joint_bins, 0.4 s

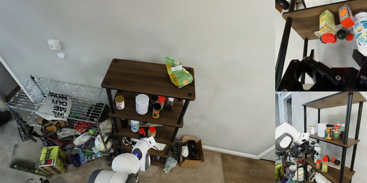R joints -80 -11 75 -159 -11 205 23, 549 -34 241, 71 -12 -69, 16 99 0, 88. Camera -20 -75 1469, 63 15 -76, 23 -97 0

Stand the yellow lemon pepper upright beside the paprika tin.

done
